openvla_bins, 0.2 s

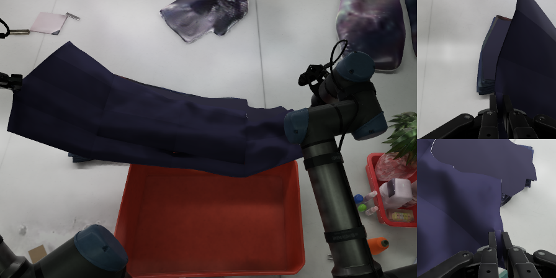R 318 -67 1018, -7 32 95, 86 -46 21, 9. L -512 -139 846, 0 3 100, 100 1 0, 9. Camera 1277, 0 -47 -88

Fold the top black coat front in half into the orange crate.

117 141 103 123 131 129 1 133 141 99 130 128 130 0
